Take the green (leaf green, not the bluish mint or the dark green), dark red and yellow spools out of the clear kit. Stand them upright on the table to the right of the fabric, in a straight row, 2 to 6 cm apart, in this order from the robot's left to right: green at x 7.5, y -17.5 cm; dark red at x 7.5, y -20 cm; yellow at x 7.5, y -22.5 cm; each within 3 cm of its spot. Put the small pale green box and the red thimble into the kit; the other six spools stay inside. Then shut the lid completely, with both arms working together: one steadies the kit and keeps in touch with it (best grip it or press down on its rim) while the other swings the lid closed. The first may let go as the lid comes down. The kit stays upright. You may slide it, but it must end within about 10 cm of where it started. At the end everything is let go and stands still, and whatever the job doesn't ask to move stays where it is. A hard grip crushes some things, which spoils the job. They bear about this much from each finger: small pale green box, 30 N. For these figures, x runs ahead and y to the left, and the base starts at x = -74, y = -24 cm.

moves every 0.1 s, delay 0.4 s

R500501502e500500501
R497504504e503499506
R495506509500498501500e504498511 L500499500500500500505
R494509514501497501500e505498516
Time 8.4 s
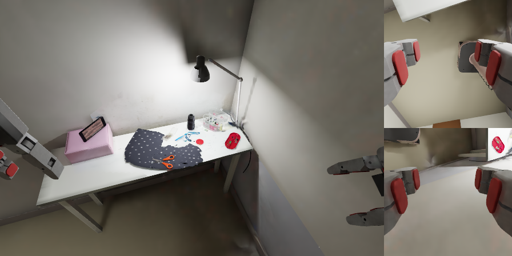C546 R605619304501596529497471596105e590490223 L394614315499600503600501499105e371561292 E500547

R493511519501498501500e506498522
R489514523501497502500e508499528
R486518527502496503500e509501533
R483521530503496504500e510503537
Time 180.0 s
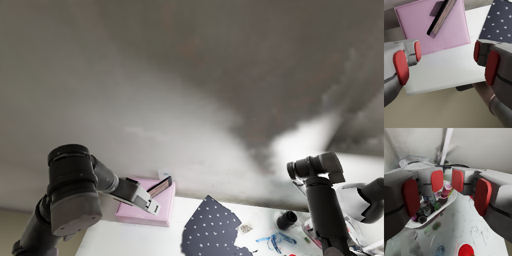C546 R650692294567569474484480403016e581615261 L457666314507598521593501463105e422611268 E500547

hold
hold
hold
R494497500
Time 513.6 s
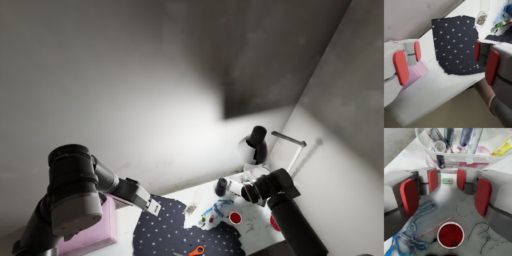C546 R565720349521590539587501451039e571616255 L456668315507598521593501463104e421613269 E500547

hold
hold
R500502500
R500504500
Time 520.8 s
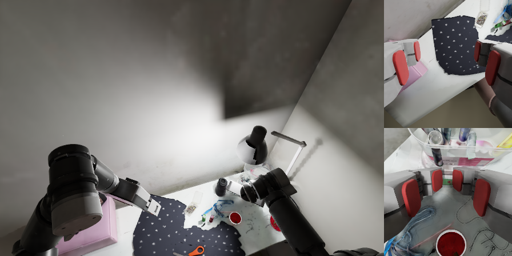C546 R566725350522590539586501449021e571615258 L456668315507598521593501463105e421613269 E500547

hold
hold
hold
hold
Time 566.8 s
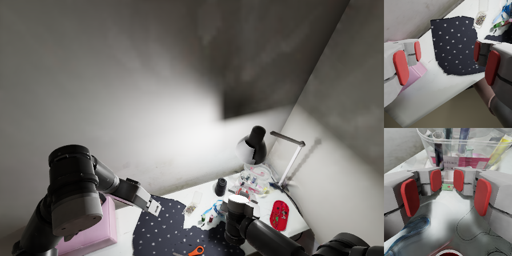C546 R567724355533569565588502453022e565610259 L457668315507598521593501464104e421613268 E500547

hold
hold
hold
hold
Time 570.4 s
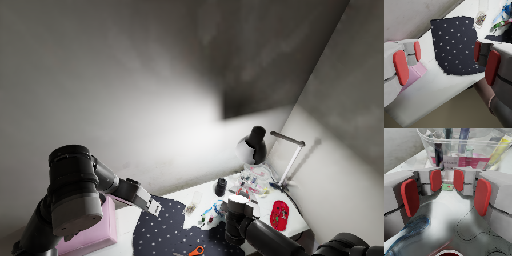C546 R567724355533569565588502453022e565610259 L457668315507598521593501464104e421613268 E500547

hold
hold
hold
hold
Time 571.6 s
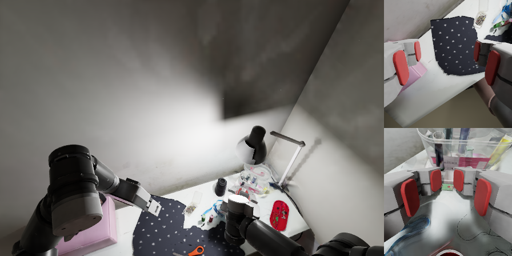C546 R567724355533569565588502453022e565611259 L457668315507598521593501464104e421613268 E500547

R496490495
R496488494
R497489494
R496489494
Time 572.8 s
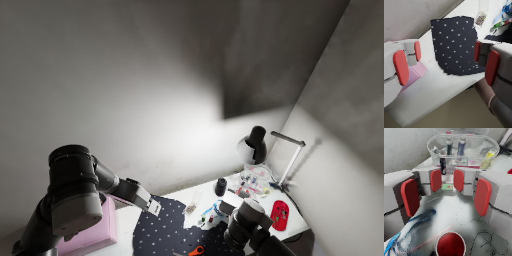C546 R564713350533569565588502453022e571618245 L457668315507598521593501464104e421613268 E500547

hold
R498499500
R498499500
hold
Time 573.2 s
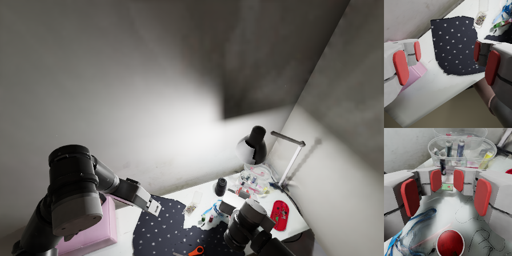C546 R564712349533569565588502453022e571619244 L457668315507598521593501464105e421613268 E500547

hold
hold
hold
hold
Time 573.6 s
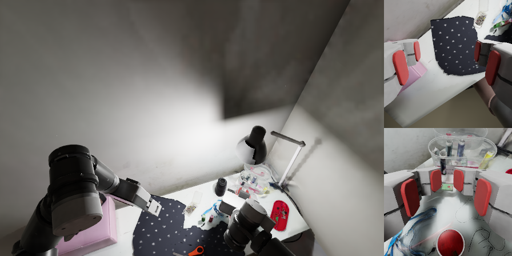C546 R564712349533569565588502453022e571619243 L457668315507598521593501464105e421613268 E500547

hold
hold
hold
hold
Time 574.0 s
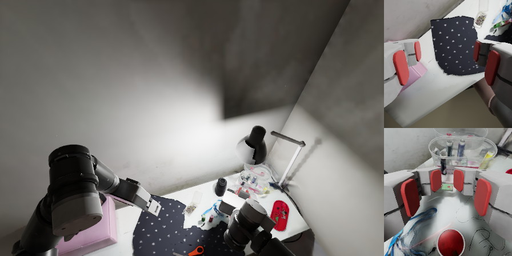C546 R564712349533569565588502453022e571619243 L457668315507598521593501464105e421613268 E500547

hold
hold
hold
hold
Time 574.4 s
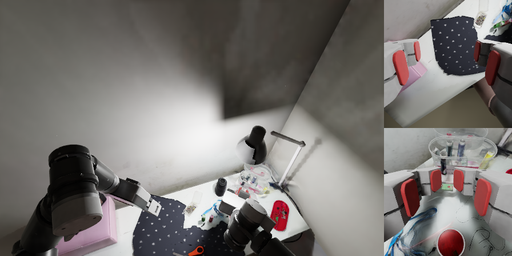C546 R564712349533569565588502453022e571619243 L457668315507598521593501464106e421613268 E500547

hold
hold
hold
hold
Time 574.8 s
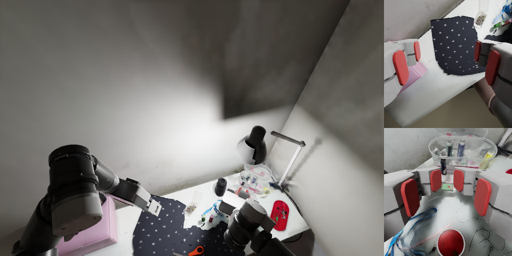C546 R564712349533569565588502453022e571619243 L457668315507598521593501464105e421613268 E500547

hold
hold
hold
hold
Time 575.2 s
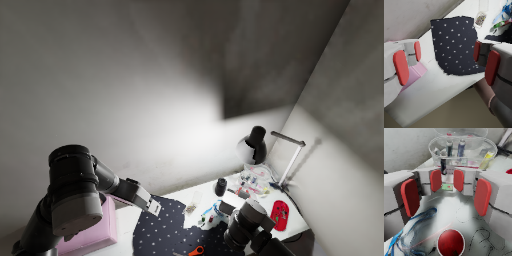C546 R564712349533569565588502453022e571619243 L457668315507598521593501464104e421613268 E500547

hold
hold
hold
hold
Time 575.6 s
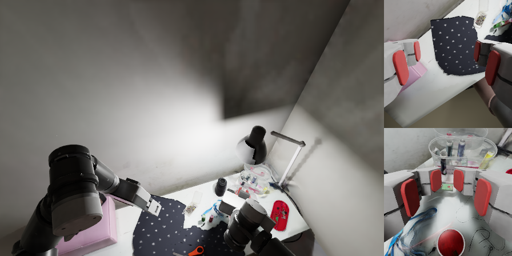C546 R564712349533569565588502453022e571619243 L457668315507598521593501464106e421613268 E500547

hold
hold
hold
hold
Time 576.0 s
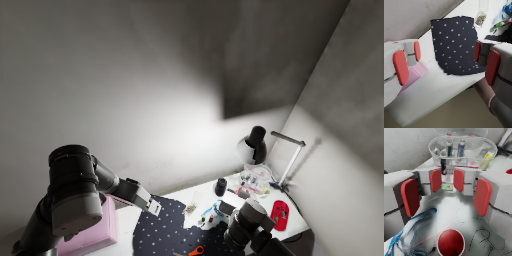C546 R564712349533569565588502453022e571619243 L457668315507598521593501464105e421613268 E500547

hold
hold
hold
hold
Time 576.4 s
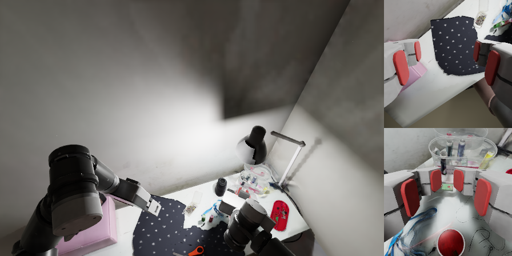C546 R564712349533569565588502453022e571619243 L457668315507598521593501464105e421613268 E500547

hold
hold
hold
hold
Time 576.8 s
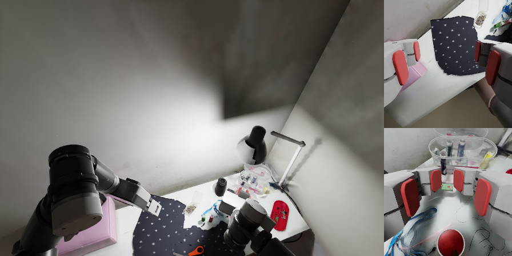C546 R564712349533569565588502453022e571619243 L457668315507598521593501464105e421613268 E500547

hold
hold
hold
hold
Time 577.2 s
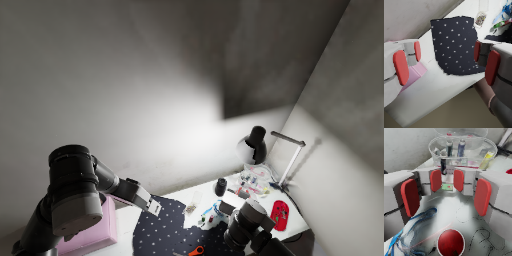C546 R564712349533569565588502453022e571619243 L457668315507598521593501464104e421613268 E500547

hold
hold
hold
hold
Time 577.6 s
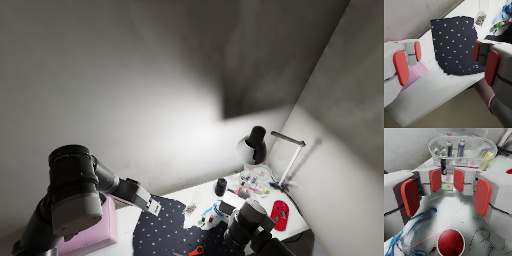C546 R564712349533569565588502453022e571619243 L457668315507598521593501464105e421613268 E500547

hold
hold
hold
hold
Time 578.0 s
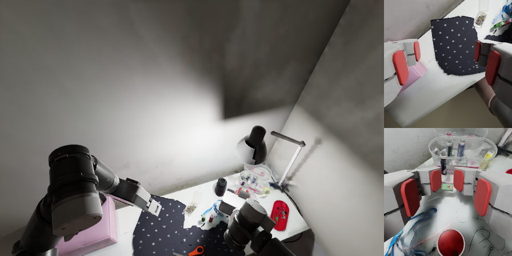C546 R564712349533569565588502453022e571619243 L457668315507598521593501464105e421613268 E500547

hold
hold
hold
hold
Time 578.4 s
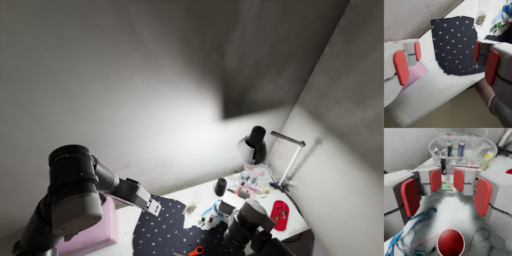C546 R564712349533569565588502453022e571619243 L457668315507598521593501464104e421613268 E500547

hold
hold
hold
hold
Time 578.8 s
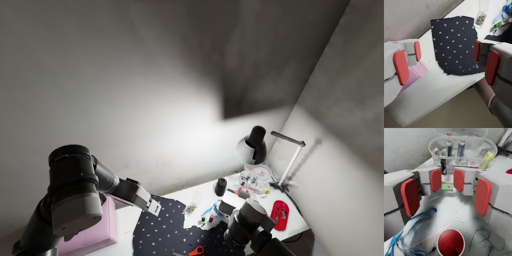C546 R564712349533569565588502453022e571619243 L457668315507598521593501464105e421613268 E500547

hold
hold
hold
hold
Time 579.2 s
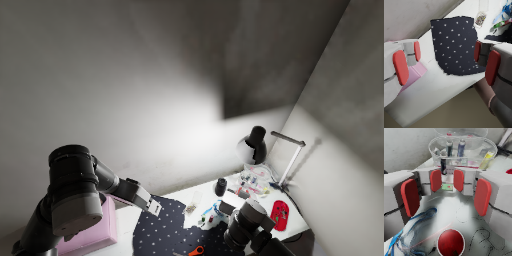C546 R564712349533569565588502453022e571619243 L457668315507598521593501464105e421613268 E500547

hold
hold
hold
hold
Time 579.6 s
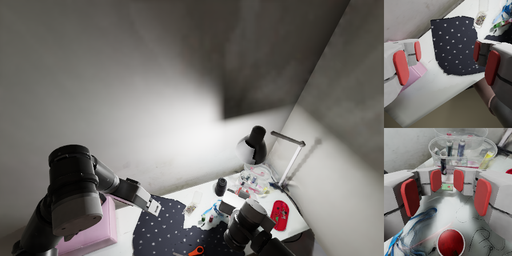C546 R564712349533569565588502453022e571619243 L457668315507598521593501464105e421613268 E500547

hold
hold
hold
hold
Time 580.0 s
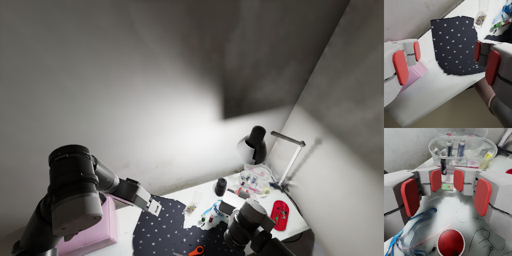C546 R564712349533569565588502453022e571619243 L457668315507598521593501464106e421613268 E500547

hold
hold
hold
hold
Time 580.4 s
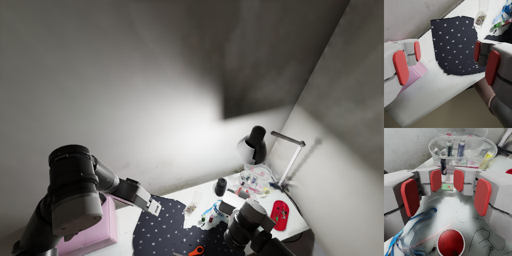C546 R564712349533569565588502453022e571619243 L457668315507598521593501464104e421613268 E500547

hold
hold
hold
hold
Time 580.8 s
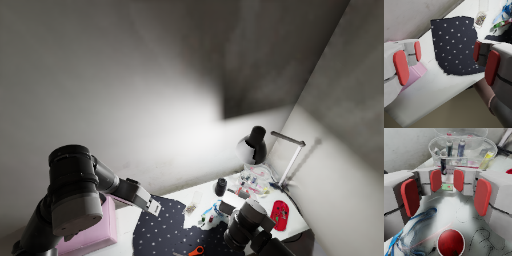C546 R564712349533569565588502453022e571619243 L457668315507598521593501464105e421613268 E500547

hold
hold
hold
hold
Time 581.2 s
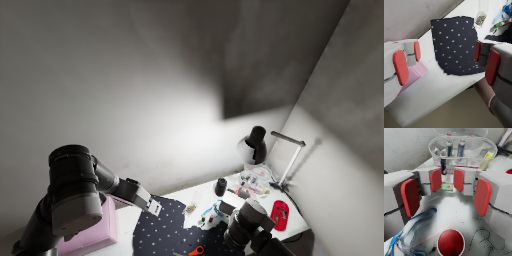C546 R564712349533569565588502453022e571619243 L457668315507598521593501464106e421613268 E500547

hold
R501494499499500501500
R503488498497499501500
R503491499
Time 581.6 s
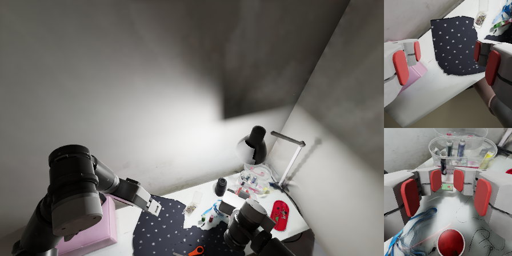C546 R564712349533569565588502453022e571619243 L457668315507598521593501464105e421613268 E500547

R503492500499500501500
R504488500498500502500
R505486500497500502500
R504487501497499501500
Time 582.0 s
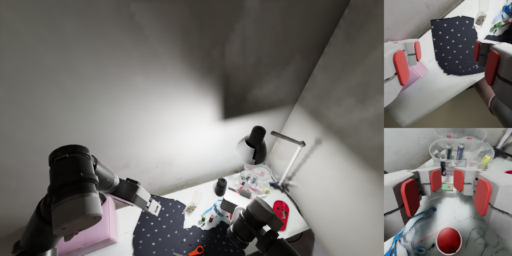C546 R564709349531570564589502454022e573620242 L457668315507598521593501464105e421613268 E500547

R507491504498499502500
R511495507498500502500
R513496508497500501500
R512495507497500501500
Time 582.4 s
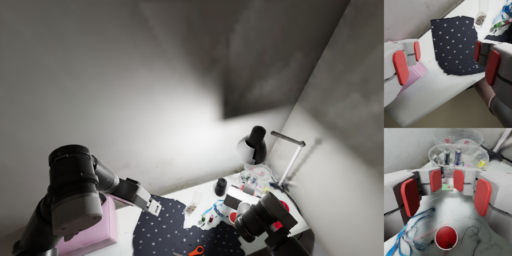C546 R566704348529574561589502455022e576621241 L457668315507598521593501464106e421613268 E500547

R511497508498500501500
R511499509498499501500
R511499508498500501500
R511499507498500501500
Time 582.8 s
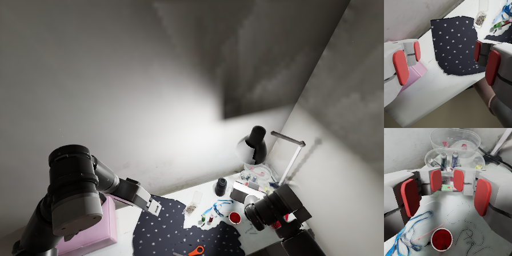C546 R570702351527577557590501456022e580622244 L457668315507598521593501464105e421613268 E500547

R509499506
R508499507499500501500
R507499506
R507500505499500501500
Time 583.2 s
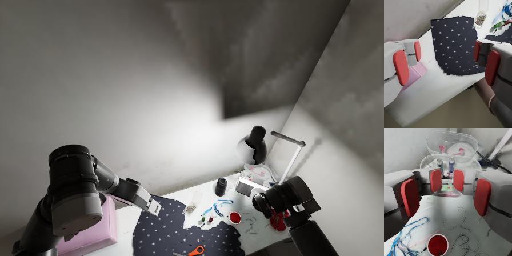C546 R574702354526580555590501456022e583622247 L457668315507598521593501464105e421613268 E500547

R505502504
R505501504
R504502503499500500500
R504501503
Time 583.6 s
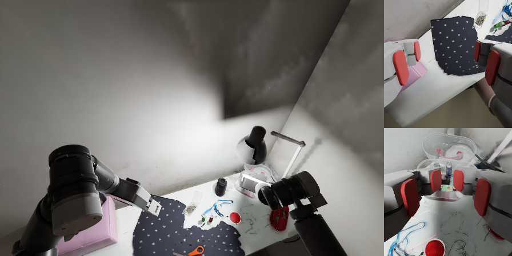C546 R577702357524581554590502457022e585622250 L457668315507598521593501464106e421613268 E500547

R504501503
R503501502499500500500
R502501502
R503500502
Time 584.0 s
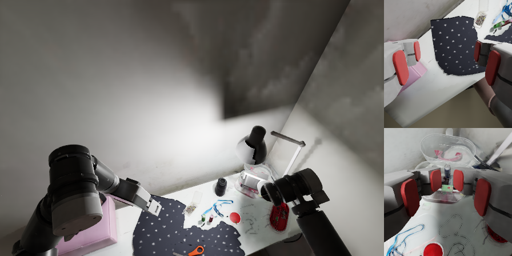C546 R579703358524582553590502456022e586622252 L457668315507598521593501464105e421613268 E500547

R503500501
R502500502499499501500
R501501501
R501501501
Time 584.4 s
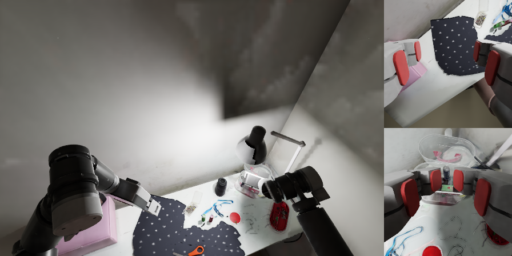C546 R580703359524582552590501456022e587622253 L457668315507598521593501464105e421613268 E500547

R500502501
R501502501
R501502501
hold
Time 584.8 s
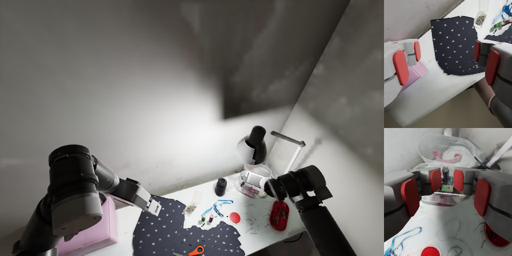C546 R581704360523583551590502457022e588622254 L457668315507598521593501464106e421613268 E500547

R501501501
R501502501
R501502501
R501502501
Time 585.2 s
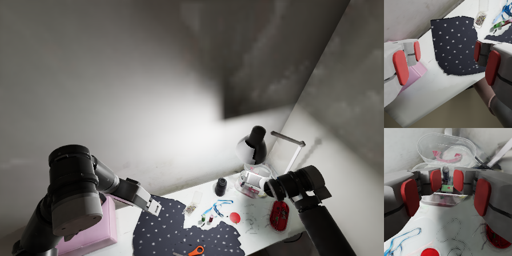C546 R581705360523583551591502458022e588621254 L457668315507598521593501464105e421613268 E500547

hold
hold
hold
hold
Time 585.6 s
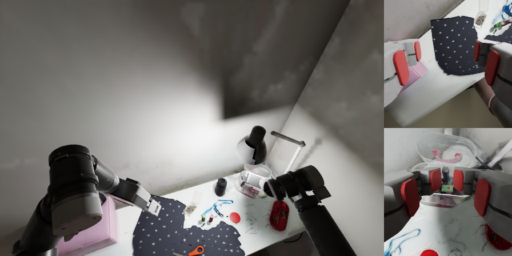C546 R581706361523583551591501458022e588621254 L457668315507598521593501464105e421613268 E500547

hold
hold
hold
hold
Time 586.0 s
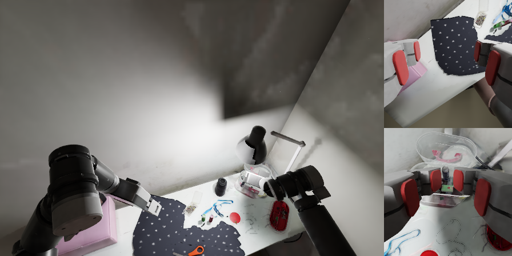C546 R581706361523583551591501458022e588621254 L457668315507598521593501464106e421613268 E500547

hold
hold
hold
hold
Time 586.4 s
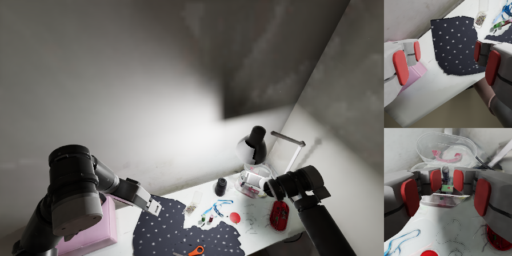C546 R581706361523583551591501458022e588621254 L457668315507598521593501464105e421613268 E500547

hold
hold
hold
hold
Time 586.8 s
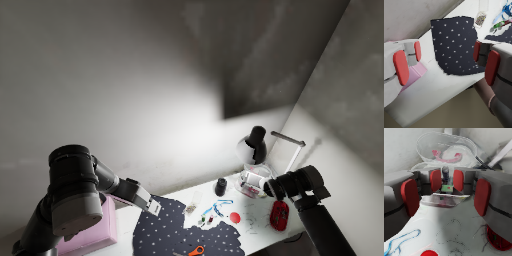C546 R581706361523583551591501458022e588621254 L457668315507598521593501464105e421613268 E500547

hold
hold
hold
hold
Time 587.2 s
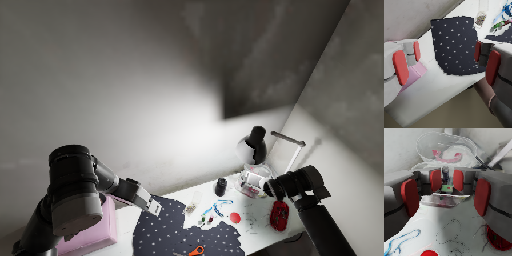C546 R581706361523583551591501458022e588621254 L457668315507598521593501464105e421613268 E500547

hold
hold
hold
hold
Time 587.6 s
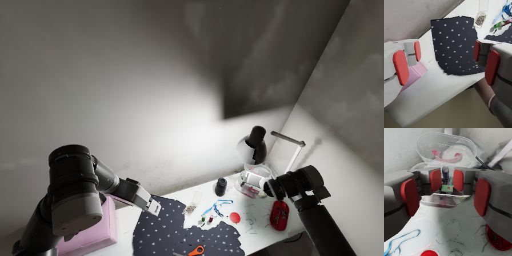C546 R581706361523583551591501458022e588621254 L457668315507598521593501464104e421613268 E500547

hold
hold
hold
hold
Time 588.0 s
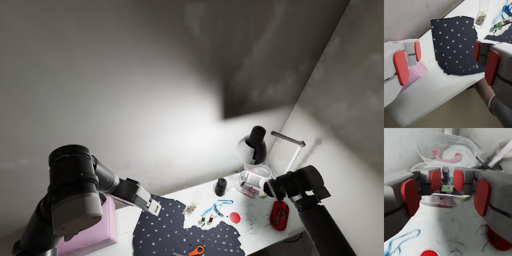C546 R581706361523583551591501458022e588621254 L457668315507598521593501464105e421613268 E500547

hold
hold
hold
hold
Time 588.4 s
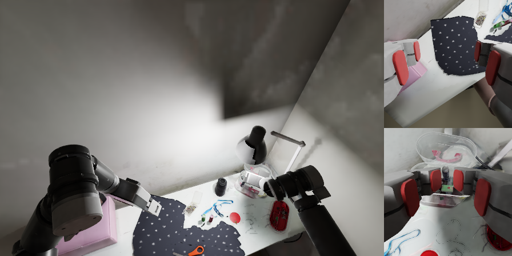C546 R581706361523583551591501458022e588621254 L457668315507598521593501464105e421613268 E500547

hold
hold
hold
hold
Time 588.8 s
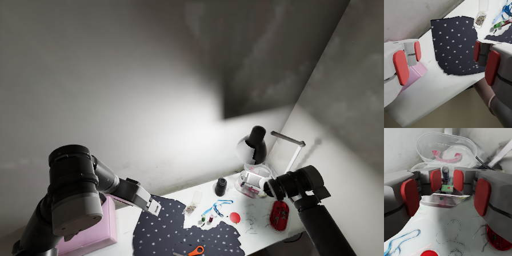C546 R581706361523583551591501458022e588621254 L457668315507598521593501464104e421613268 E500547

hold
hold
hold
hold
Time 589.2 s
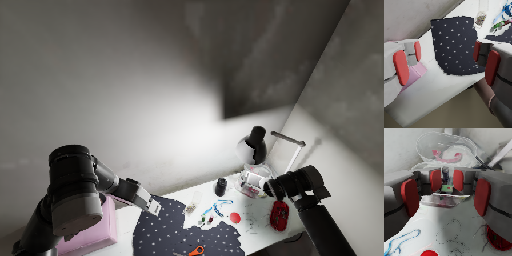C546 R581706361523583551591501458022e588621254 L457668315507598521593501464105e421613268 E500547

hold
hold
hold
hold
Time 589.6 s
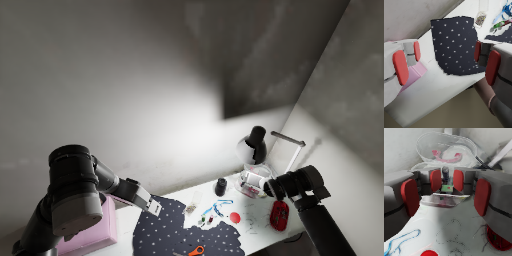C546 R581706361523583551591501458022e588621254 L457668315507598521593501464105e421613268 E500547

hold
hold
hold
hold
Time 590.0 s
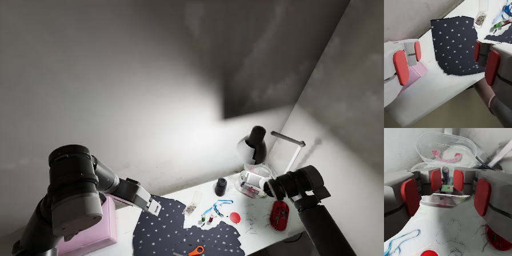C546 R581706361523583551591501458022e588621254 L457668315507598521593501464104e421613268 E500547

hold
hold
hold
hold
